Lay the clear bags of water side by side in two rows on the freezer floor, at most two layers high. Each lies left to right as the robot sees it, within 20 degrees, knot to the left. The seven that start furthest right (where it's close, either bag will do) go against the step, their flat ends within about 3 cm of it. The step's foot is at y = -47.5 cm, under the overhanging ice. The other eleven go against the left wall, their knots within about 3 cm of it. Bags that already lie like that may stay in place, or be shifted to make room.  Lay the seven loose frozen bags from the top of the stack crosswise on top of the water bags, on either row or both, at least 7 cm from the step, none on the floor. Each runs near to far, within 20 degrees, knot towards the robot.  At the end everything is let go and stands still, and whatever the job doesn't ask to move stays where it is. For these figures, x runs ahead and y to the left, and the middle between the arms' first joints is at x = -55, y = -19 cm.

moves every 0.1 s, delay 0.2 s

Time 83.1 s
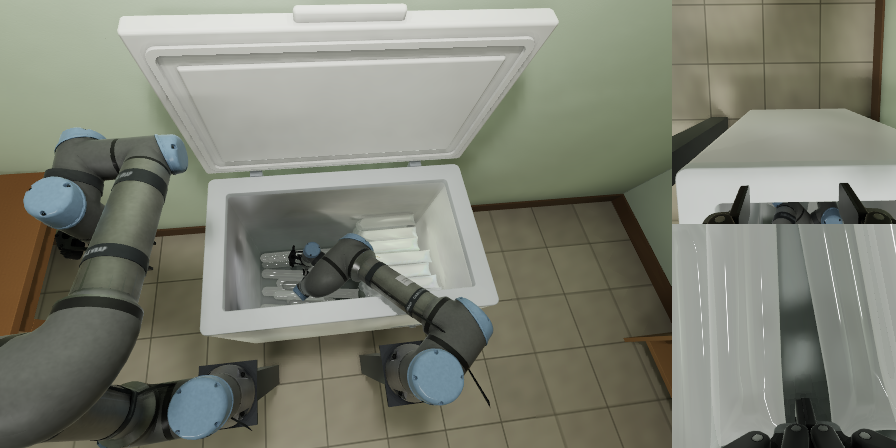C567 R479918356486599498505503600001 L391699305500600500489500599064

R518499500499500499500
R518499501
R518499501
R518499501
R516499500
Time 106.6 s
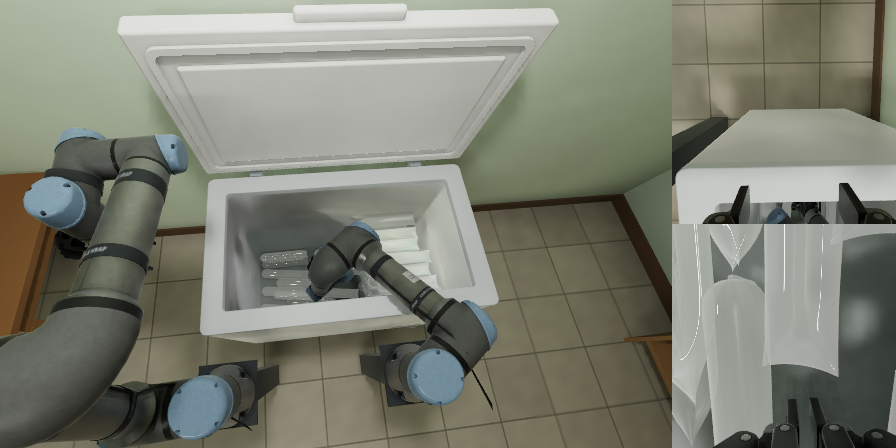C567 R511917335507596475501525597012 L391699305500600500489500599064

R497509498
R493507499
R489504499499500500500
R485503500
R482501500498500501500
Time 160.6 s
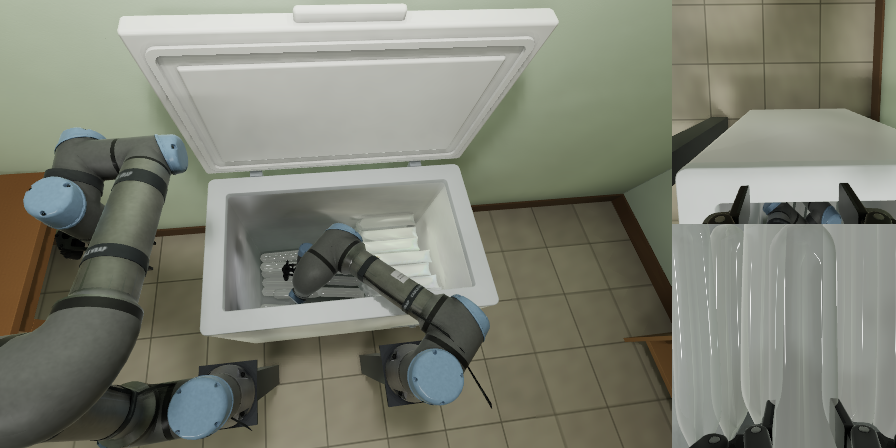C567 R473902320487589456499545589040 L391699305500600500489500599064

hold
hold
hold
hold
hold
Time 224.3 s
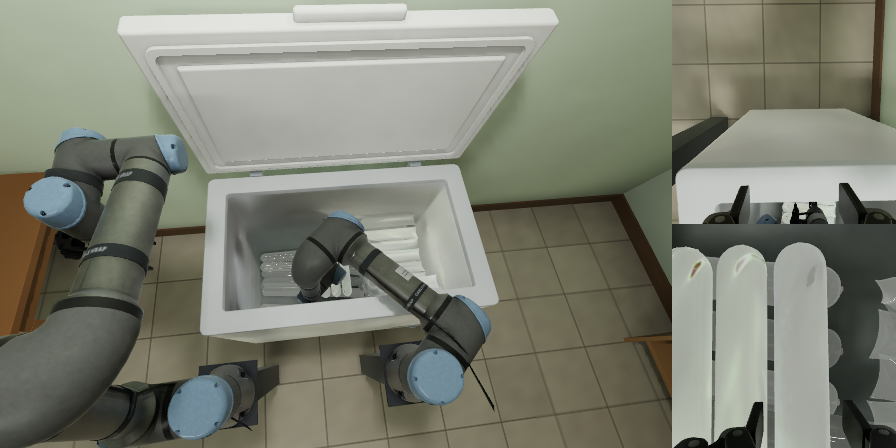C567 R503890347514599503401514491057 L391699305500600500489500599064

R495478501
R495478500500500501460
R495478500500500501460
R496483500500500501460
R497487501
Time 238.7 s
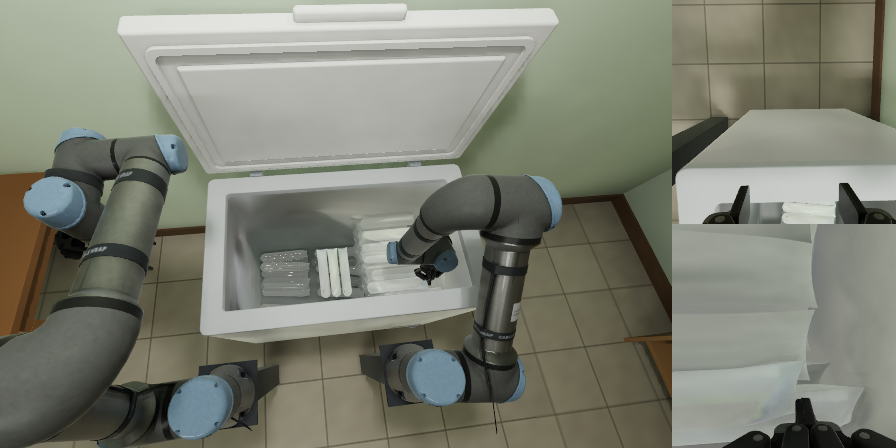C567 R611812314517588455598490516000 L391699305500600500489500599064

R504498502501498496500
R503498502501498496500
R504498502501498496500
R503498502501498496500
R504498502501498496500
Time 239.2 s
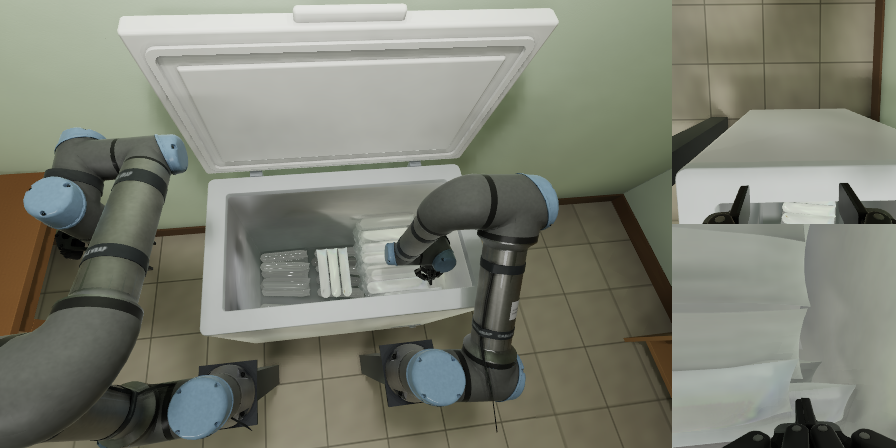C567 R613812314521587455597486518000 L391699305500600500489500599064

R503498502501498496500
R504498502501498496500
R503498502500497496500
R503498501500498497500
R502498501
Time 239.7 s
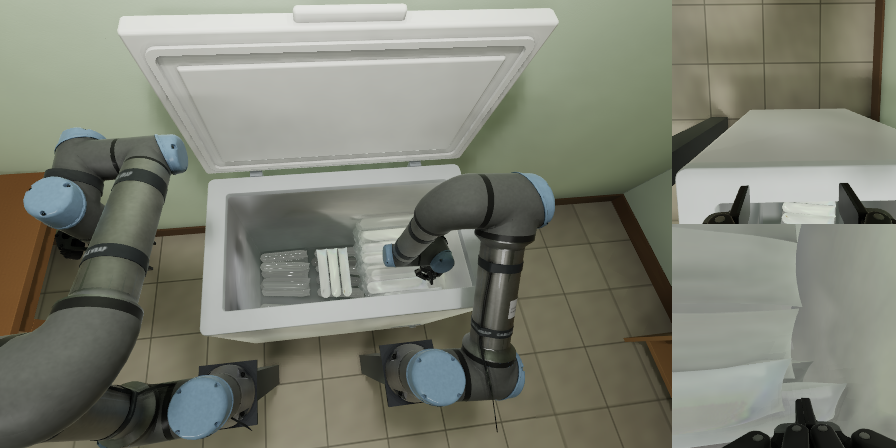C567 R614811315526586456596481520000 L391699305500600500489500599064

hold
hold
hold
hold
R505496501501497495500
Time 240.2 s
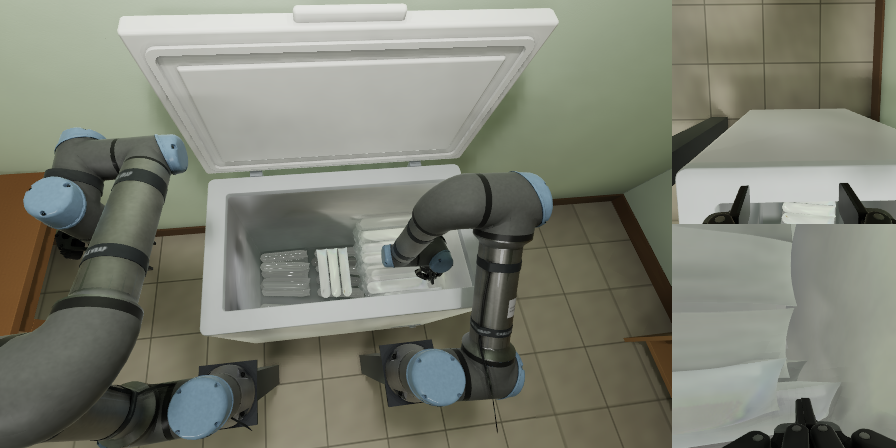C567 R614811315529585457595479522000 L391699305500600500489500599064

R510492500502495490500
R512491500502494488500
R510497500502495490500
R507503501501496493500
R504509501500498496500
R502513499
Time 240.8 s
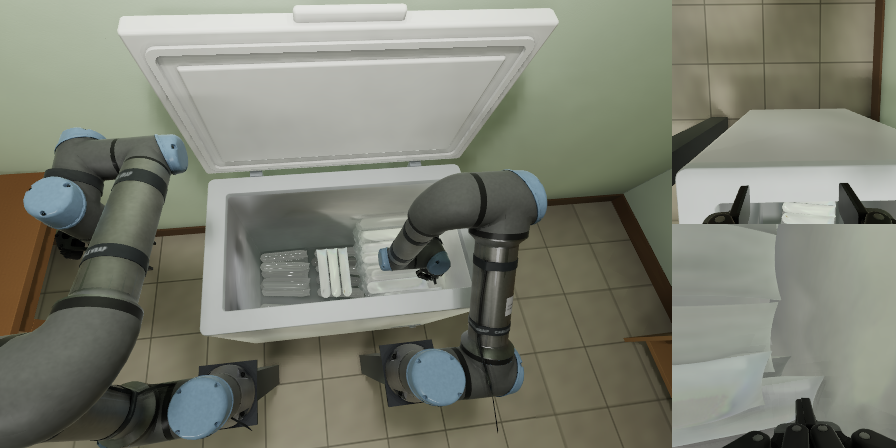C567 R617809315538583459592471525000 L391699305500600500489500599064

R501513500
R500513500
R500512500
R500511500
R500511499
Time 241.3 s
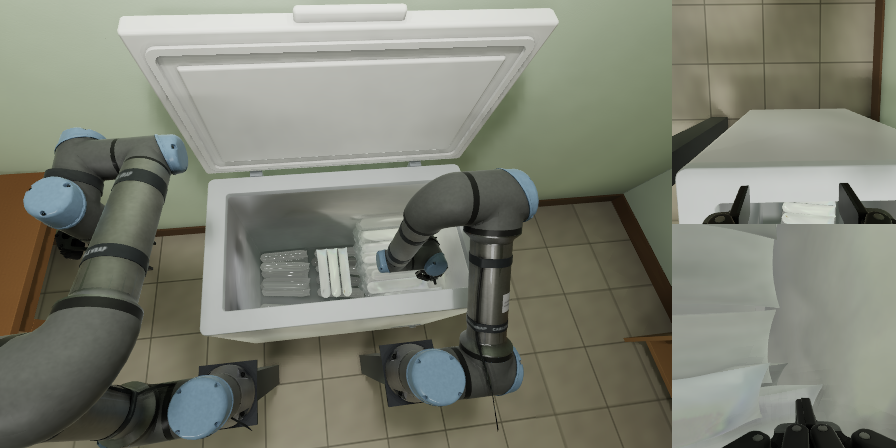C567 R617813315540582460591468527000 L391699305500600500489500599064

R500511499
R500509499
R500508500
R500506500
R500505500
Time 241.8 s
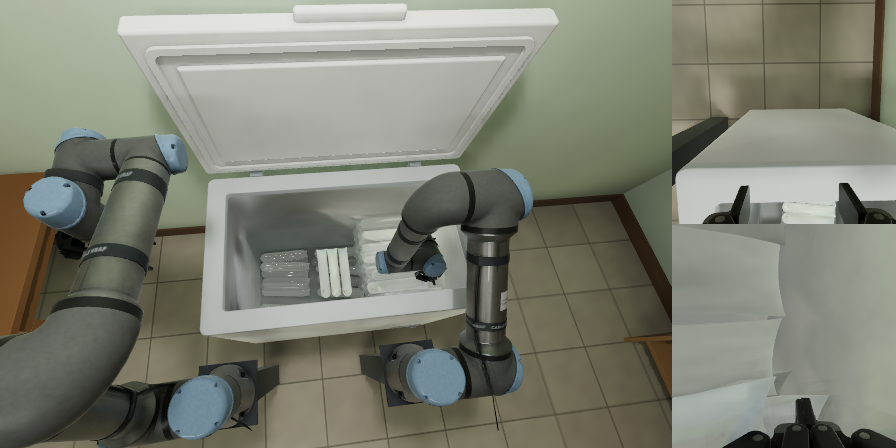C567 R617815315540582460591468527000 L391699305500600500489500599064

R496504499500502504500
R492503498500504508500
R488503498499506512500
R485502498499508515500
R484501498499508516500
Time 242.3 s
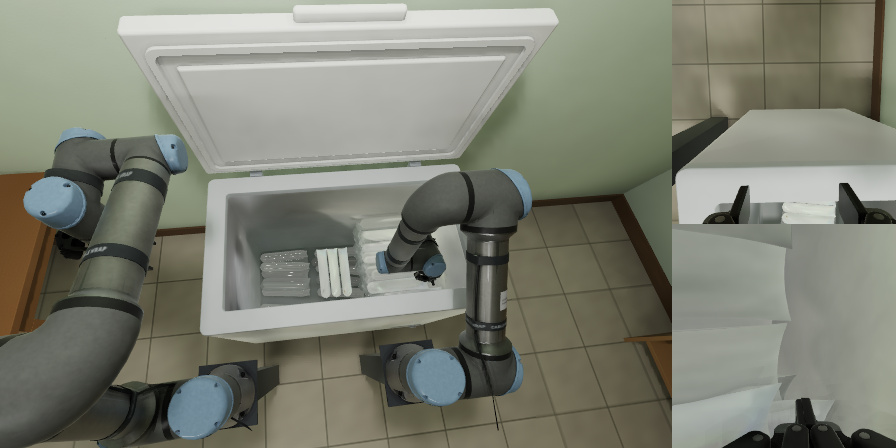C567 R617816315538583459592471526000 L391699305500600500489500599064

R483501498498509517500
R483501498498509517500
R483501498498509517500
R483501499499508514500
R483500499499506511500
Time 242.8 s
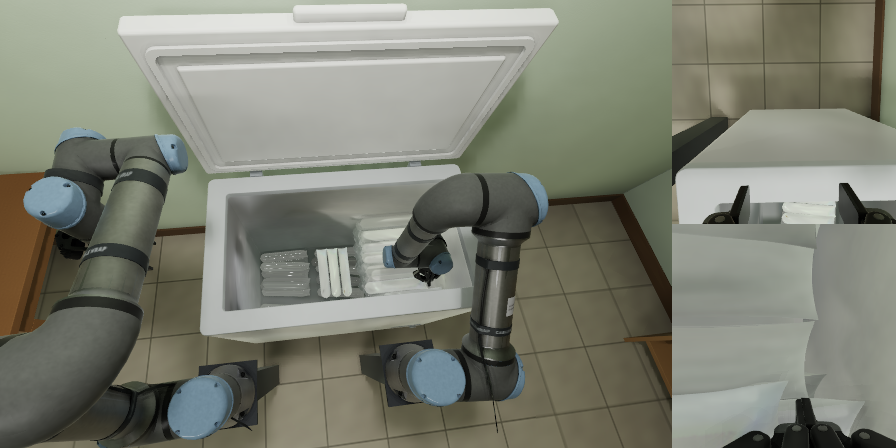C567 R612817314520587455597487518000 L391699305500600500489500599064

R483500499500504508500
R483500499500503506500
R484500499500503505500
R484500498500502504500
R483500499500502504500
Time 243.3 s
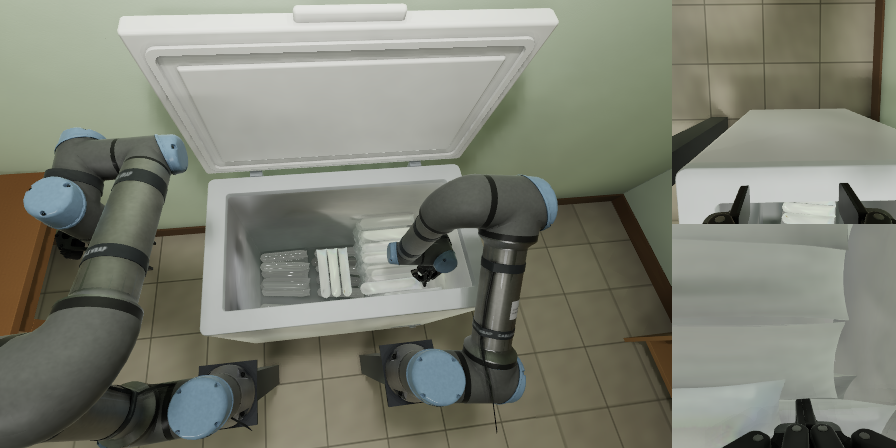C567 R607817314508588453599497512000 L391699305500600500489500599064

R483500499500502504500
R483500499500502504500
R483500499500502504500
R483500499500502504500
R483500498499503504500
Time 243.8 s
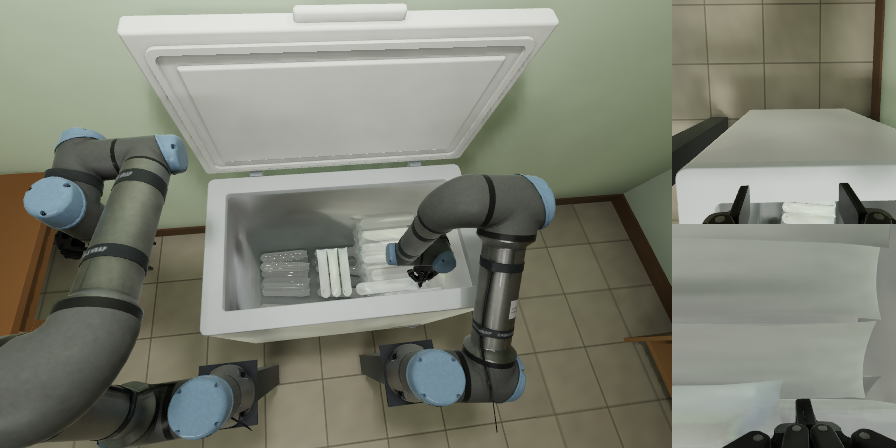C567 R602817313503588453599502510000 L391699305500600500489500599064

R492497499500501502500
R501493500500500500500
R506492501
R506487501
R505484501
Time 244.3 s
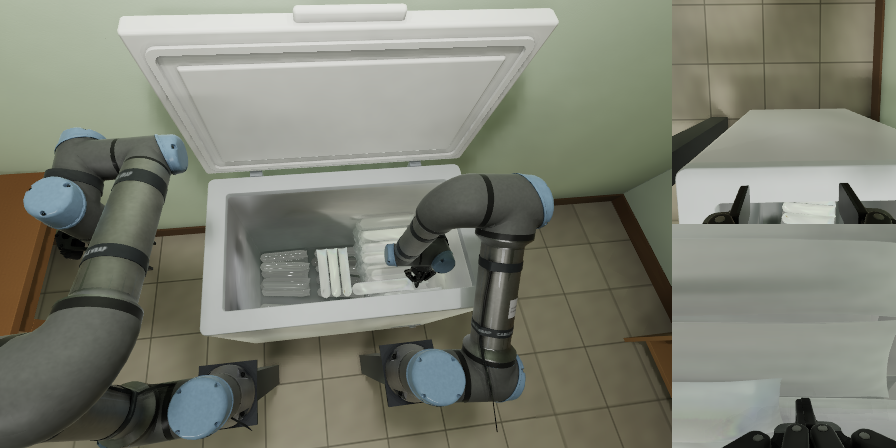C567 R599816313501588453600504509000 L391699305500600500489500599064

R503480500
R502478500
R501477500
R501476500
R501476500
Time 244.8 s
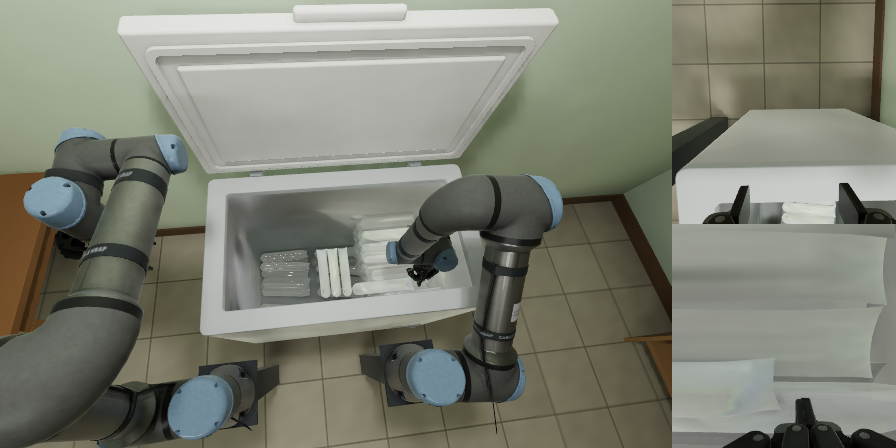C567 R600810313502588453600503509000 L391699305500600500489500599064

R501476500
R501476500
R501476500
R496478499500500500540
R492479499500500500540
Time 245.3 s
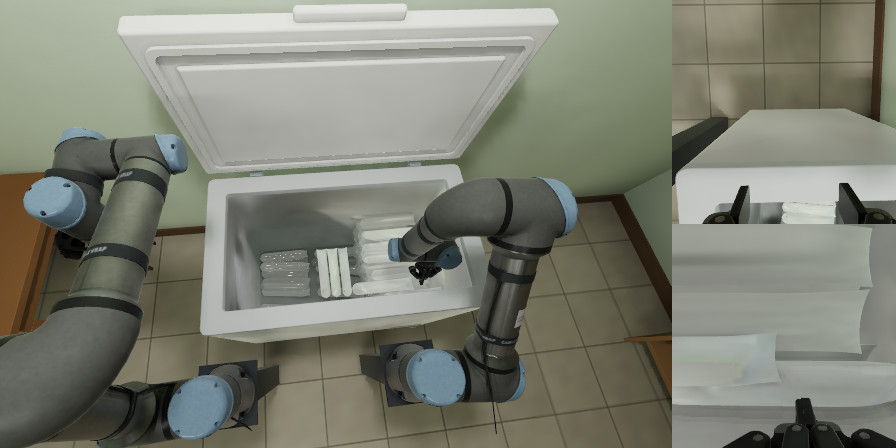C567 R600803313502588453600503509000 L391699305500600500489500599064

R490483499500500500540
R491489499500500500540
R494493499500500500540
R496497499500500500539
R498498500500501500525
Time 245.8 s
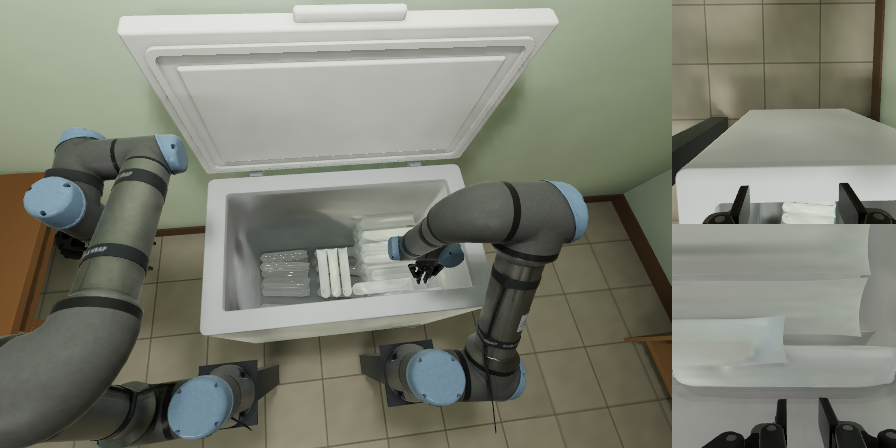C567 R599798313502588453599503510032 L391699305500600500489500599064

R499499500500501500524
R499500500500501500518
R499500500500500500506
hold
hold
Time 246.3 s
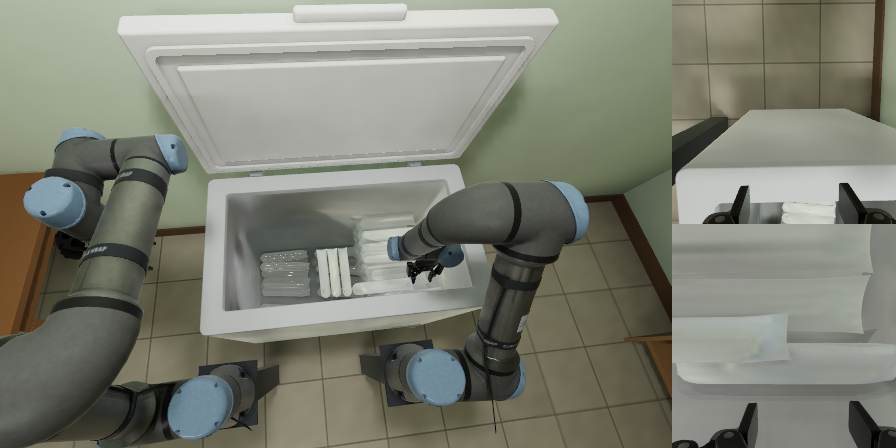C567 R598798313502588453600503509064 L391699305500600500489500599064

R497501502499497501500
R490503506497490502500
R477505511494480504500
R462508516490467506500
R447511520486454509500
R432512522481443511500
R420513522477435512500
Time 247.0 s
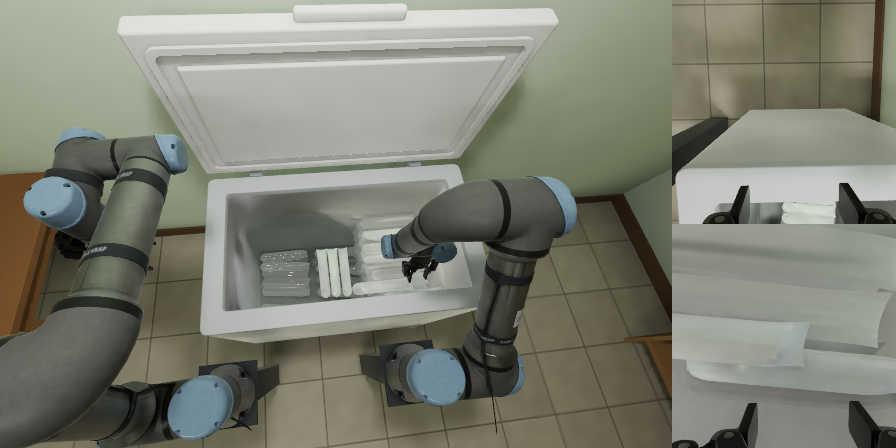C567 R593798315506586450597507523064 L391699305500600500489500599064

R410512518472430512500
R404511513469427512500
R401510506467427511500
R402508500466430509500
R408506494466435507500
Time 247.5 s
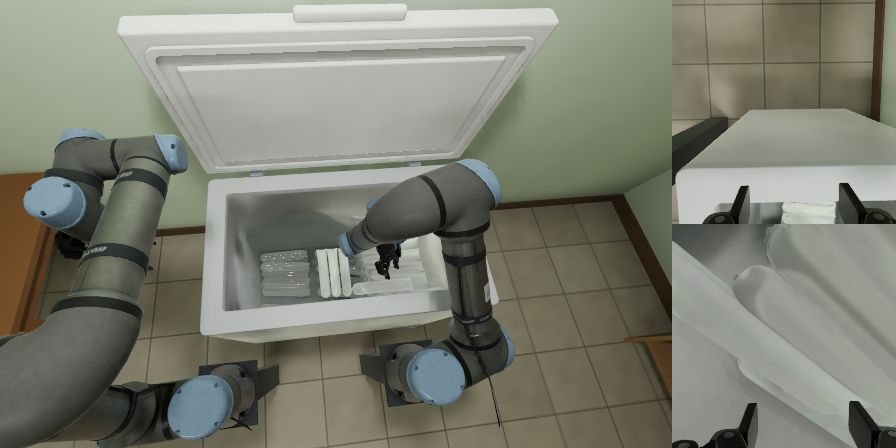C567 R568802321533575443560529574064 L391699305500600500489500599064

R418504491469443505500
R432503489473453503500
R450502490480466501500
R468501493487478500500
R482501496492487500500
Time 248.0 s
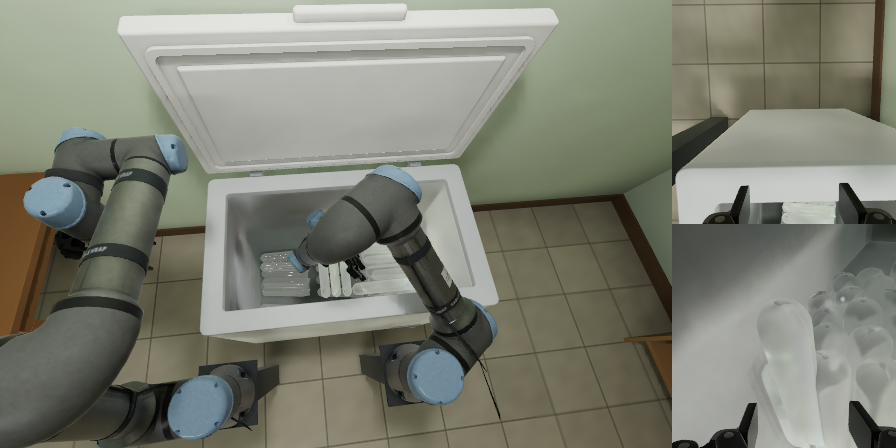C567 R542804320563561452504559581064 L391699305500600500489500599064

R492501498496493500500
R497501499498497500500
hold
hold
hold
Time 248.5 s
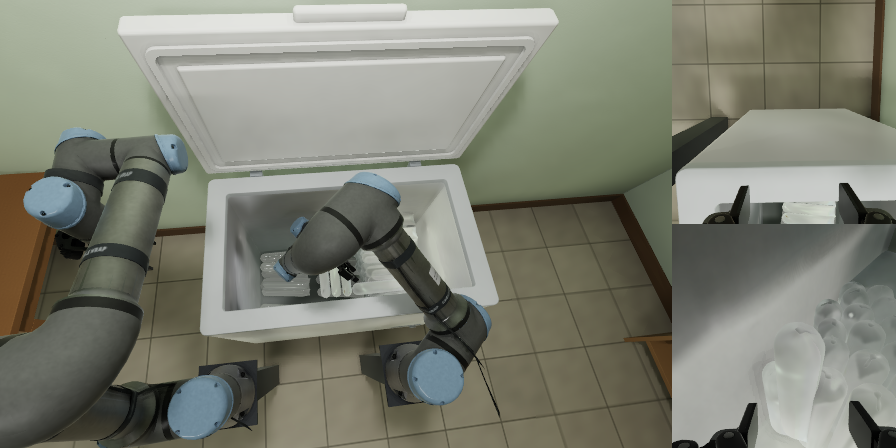C567 R536804318570557457493566575064 L391699305500600500489500599064

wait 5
R504503498
R508507495
R513510493
R516512491
R517513491501500500500
R516512492
R516512491
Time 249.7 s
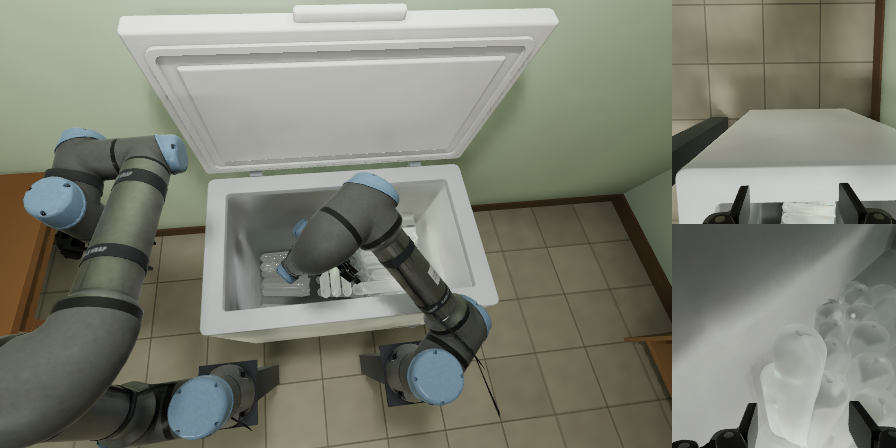C567 R538806317570557457492566575064 L391699305500600500489500599064

R516513491
R517513490
R517514490
R517514490
R518514489
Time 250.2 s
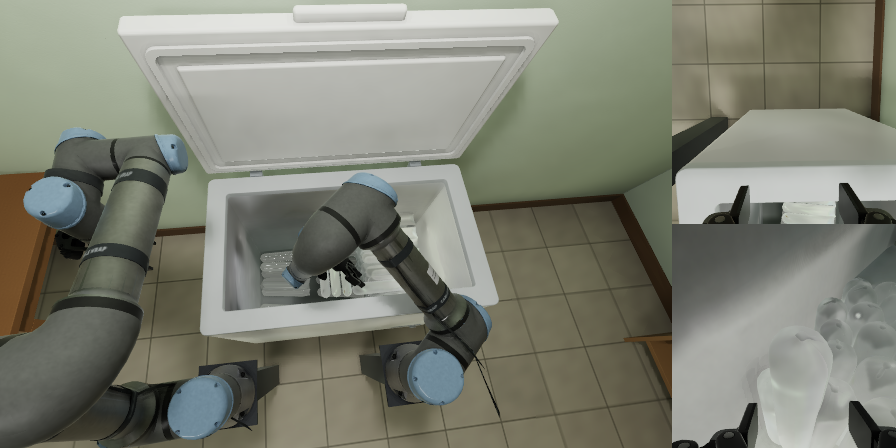C567 R543810314570557458492565575064 L391699305500600500489500599064

R517514490
R515512491
R512509493
R510508494
R509506495
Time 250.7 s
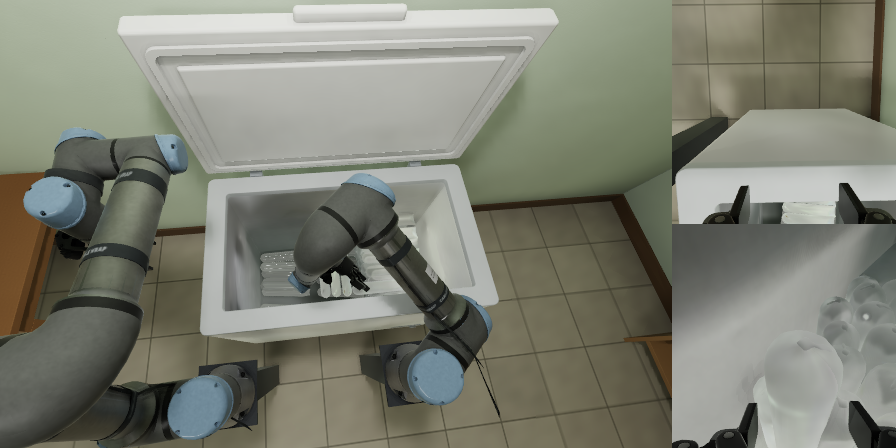C567 R548814312570557458492565576064 L391699305500600500489500599064

R508506495
R508506495
R506504495500500500491
R504501496500500500491
R503500497500500500488
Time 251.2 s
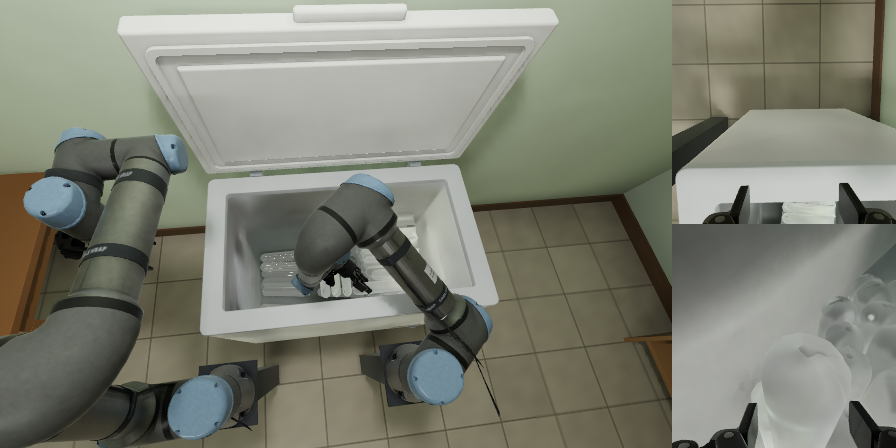C567 R550816310570557458492565576064 L391699305500600500489500599064

R502499497
R501499498500500500460
R500499499500500500460
R499499499500500500460
R499499500500500500460
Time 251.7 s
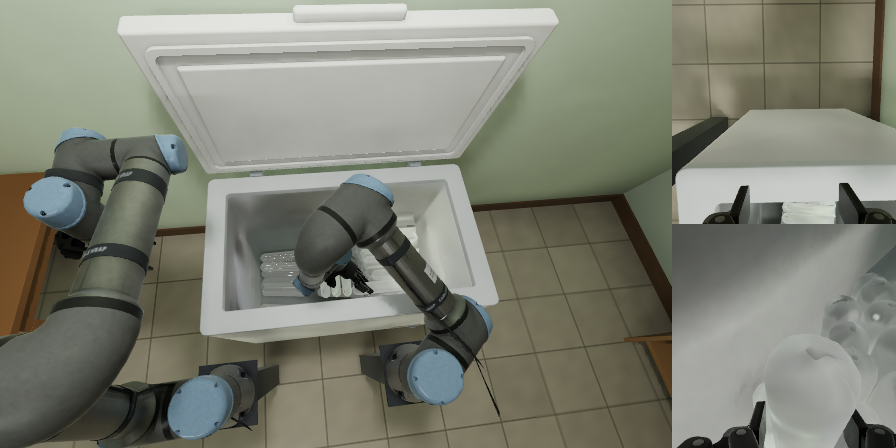C567 R551816309570557457492565575052 L391699305500600500489500599064

R499499500500500500460
R499499500500500500460
R499499500500500500460
hold
hold
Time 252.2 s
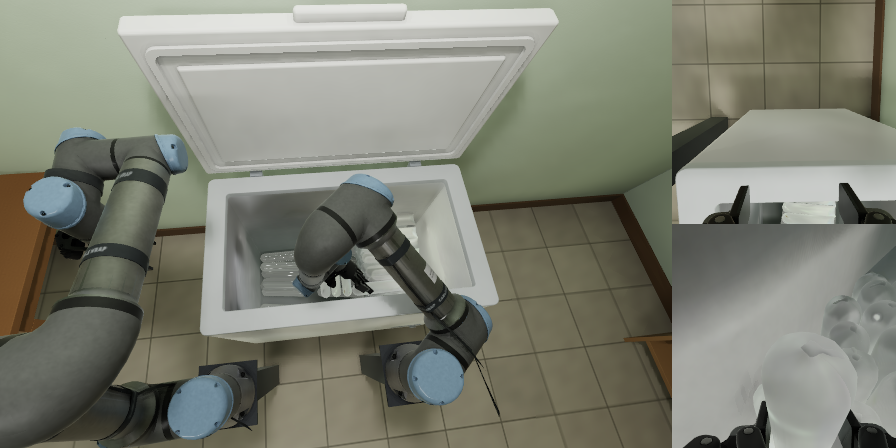C567 R551816309570557458492565575047 L391699305500600500489500599064

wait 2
R500495501500500505490
R499489501499500511490
R498484502499500515490
R498481502498500517490
R498479501498500517490
R498477501498500516490
R498477500499500516490
R499482500499500512490
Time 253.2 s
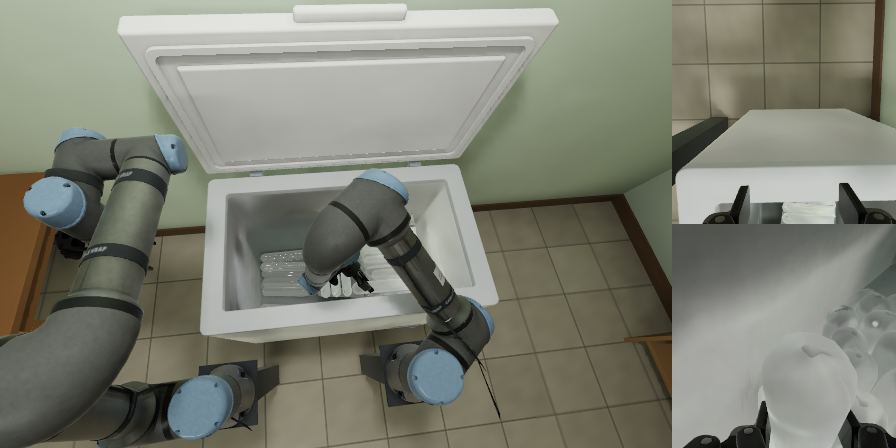C567 R550811309560567457482564574047 L391699305500600500489500599064

R499482500499500512490
R499481500499500513490
R498479500499500514490
R498478500499500515490
R498478500499500516490
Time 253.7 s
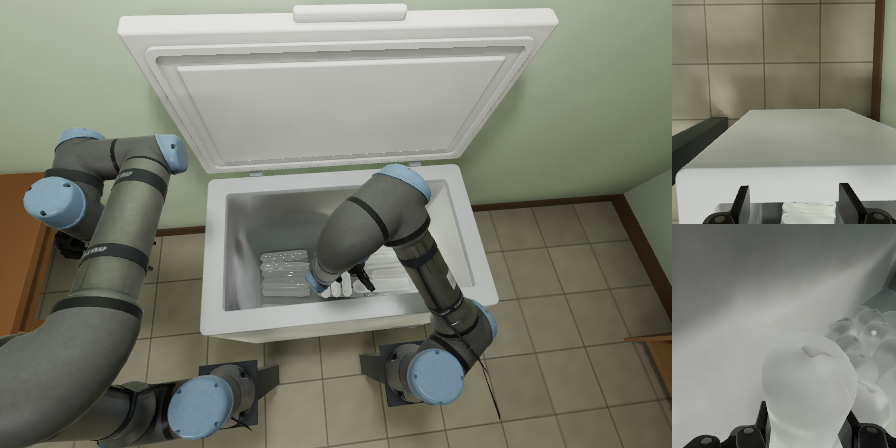C567 R550805309552573456474563574047 L391699305500600500489500599064

R498477500498500516490
R498477500498500517490
R498479500498500515490
R498478501499500516490
R498478501499500516490
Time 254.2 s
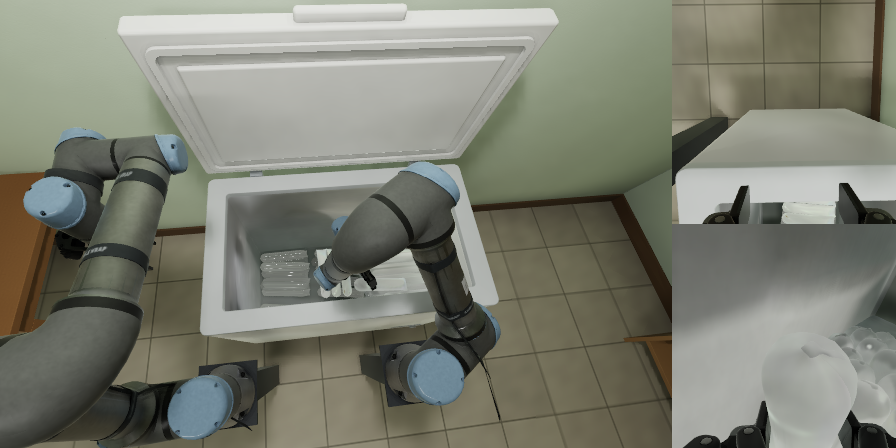C567 R549797309538580454463558572047 L391699305500600500489500599064

R497477501499500517490
R498480500499500515490
R498480500498500516490
R498480500498500517490
R497478500498500519490
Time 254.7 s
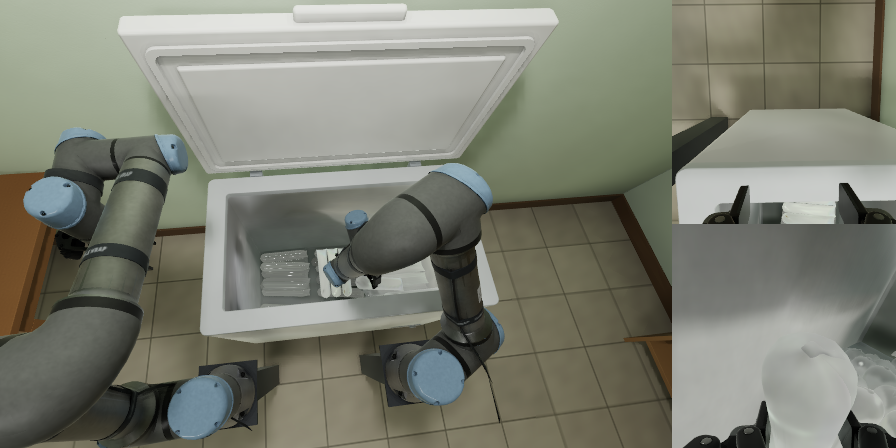C567 R548791309524585453454553572047 L391699305500600500489500599064

R498483500499500515490
R497482500499500516490
R497481501499500517490
R497481501498500518490
R498480501499500514490
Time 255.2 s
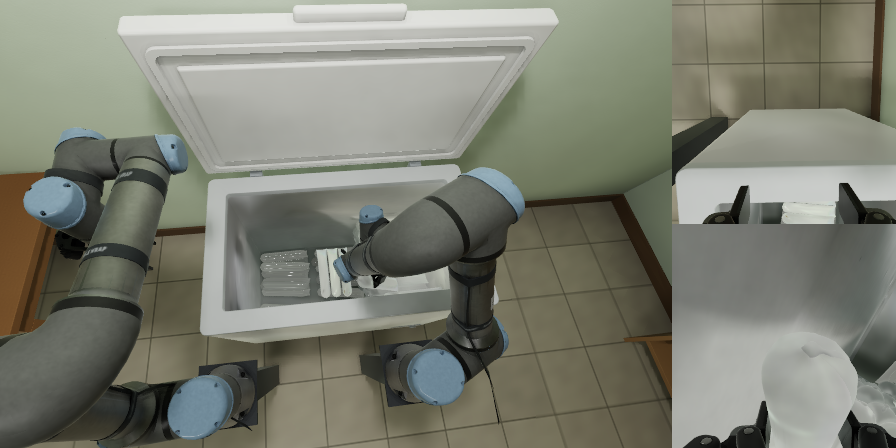C567 R547786309511587451446546571047 L391699305500600500489500599064

R499478501499500510490
R500477500500501505490
R500482500
R500488500
R500493500
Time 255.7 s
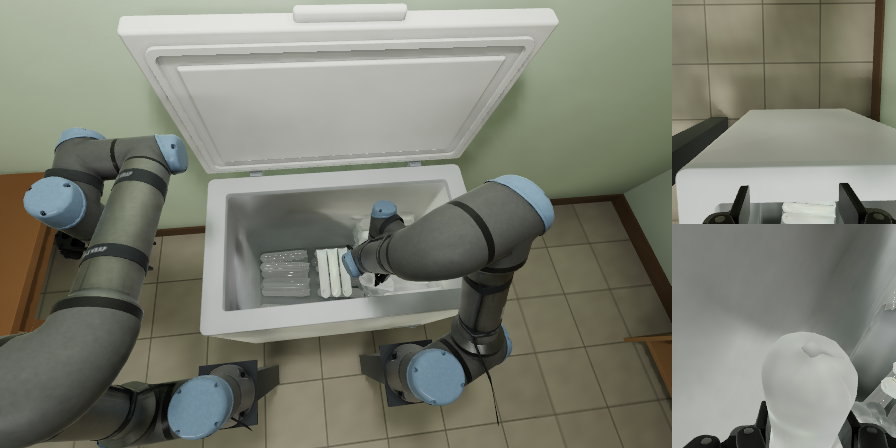C567 R547779309499587450441540570047 L391699305500600500489500599064

R501497500
hold
hold
hold
hold
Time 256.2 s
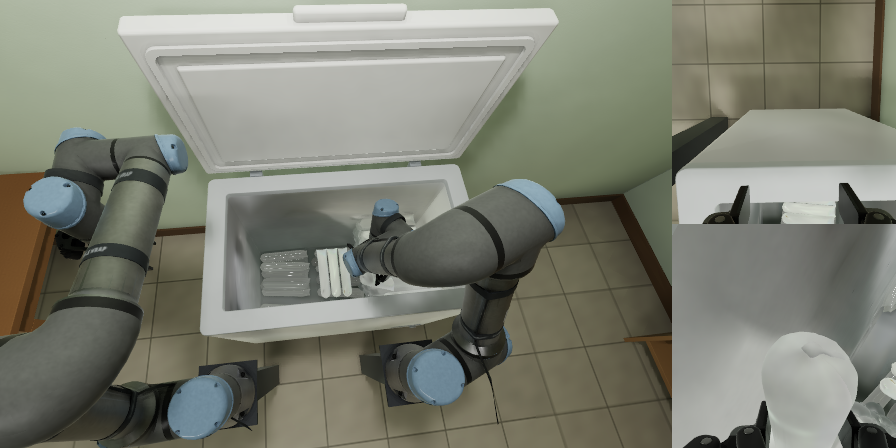C567 R547777309498587450441539571047 L391699305500600500489500599064

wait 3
R483503498496495499490
R446510490488486496490
R412517477481477491490
R404519470479475489490
R424515473484480491490
R450510479489487493490
R473506487494493496490
R486503493497496498490
